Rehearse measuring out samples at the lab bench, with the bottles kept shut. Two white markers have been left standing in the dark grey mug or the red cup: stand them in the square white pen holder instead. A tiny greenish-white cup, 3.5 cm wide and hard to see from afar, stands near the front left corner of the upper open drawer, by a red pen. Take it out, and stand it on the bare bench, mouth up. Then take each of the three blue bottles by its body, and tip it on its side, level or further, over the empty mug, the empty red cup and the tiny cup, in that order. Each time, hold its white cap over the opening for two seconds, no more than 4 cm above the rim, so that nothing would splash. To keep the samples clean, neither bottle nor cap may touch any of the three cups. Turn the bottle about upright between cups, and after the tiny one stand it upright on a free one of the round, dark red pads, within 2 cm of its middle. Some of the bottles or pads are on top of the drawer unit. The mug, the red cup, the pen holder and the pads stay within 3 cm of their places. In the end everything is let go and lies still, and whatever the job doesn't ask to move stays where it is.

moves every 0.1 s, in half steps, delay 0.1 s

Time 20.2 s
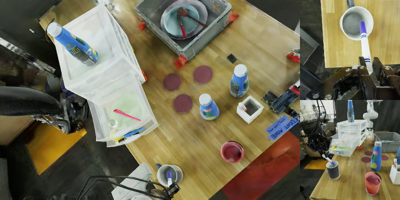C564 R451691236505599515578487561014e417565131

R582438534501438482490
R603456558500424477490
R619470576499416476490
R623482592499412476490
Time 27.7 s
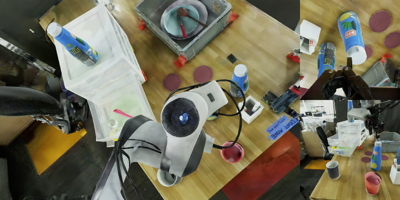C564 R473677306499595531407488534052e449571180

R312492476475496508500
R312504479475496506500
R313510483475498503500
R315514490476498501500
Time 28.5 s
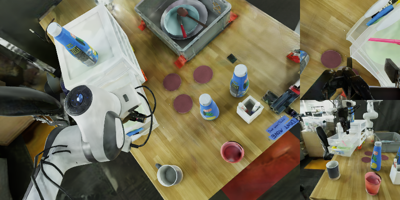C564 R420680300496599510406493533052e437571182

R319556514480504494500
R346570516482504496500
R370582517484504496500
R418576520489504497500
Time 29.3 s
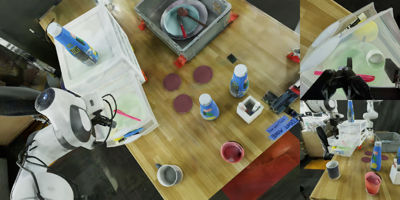C564 R386697300500600499406500535052e429582198

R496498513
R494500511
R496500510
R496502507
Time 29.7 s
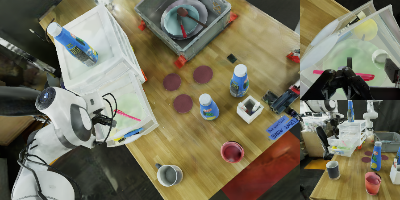C564 R386697301499600500407499536052e429583199

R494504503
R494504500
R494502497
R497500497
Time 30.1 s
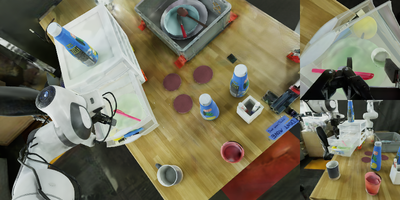C564 R386698302500600499406500535052e428583199

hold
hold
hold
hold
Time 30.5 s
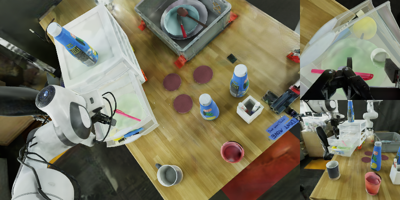C564 R385698302500600499407500536052e428584200

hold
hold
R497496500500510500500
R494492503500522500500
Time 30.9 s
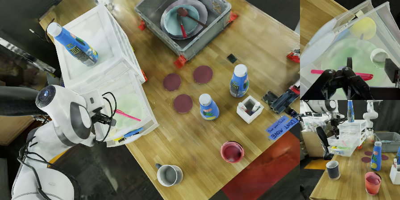C564 R385698301499600499407500536052e428584200

R483484508501550499500
R475478514501576499500
R466480517500586497500
R462486518500588497500
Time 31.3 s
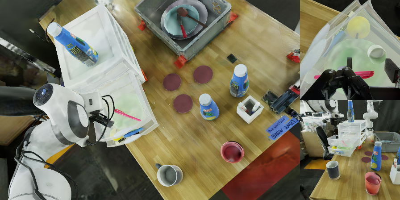C564 R383696303499600499418500557052e426584200

R469506517500570497500
R479526516500552497500
R489530511500532497500
R496524510501518499500
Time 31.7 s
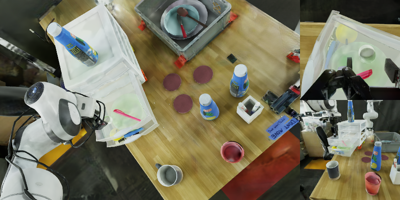C564 R379696304500600499441501581052e422585200

R499528510501512499500
R499536510503508500500
R497548508503506500500
R496560510503506500500
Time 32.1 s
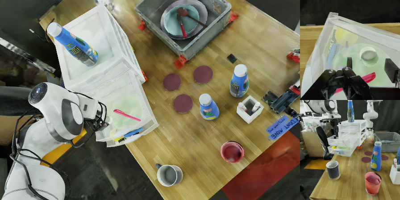C564 R379699304500600498443502582052e422587202

R496556510503506500500
R496550510506504500500
R496532510506504500500
R496518510506504500500
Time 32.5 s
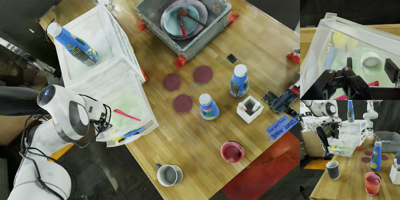C564 R379706304500600497443502582052e421590204

R497508508504504499500
R497504508504504499500
R497504508504504499500
R499504507504504499500
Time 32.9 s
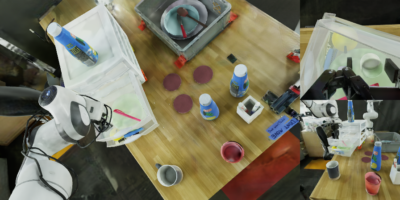C564 R379707304499600497443502582052e421590205

R500506508504504499460
R501506507504502499460
R504506504503500497460
R504504501501500499460
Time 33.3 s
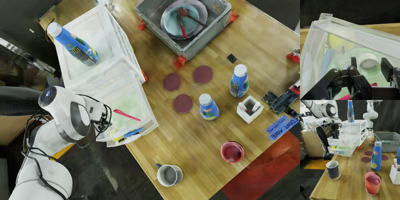C564 R378707305500600499445501583035e421590205

R503502500501500499465
R501502499500500500465
R501502499500500500465
R501502499
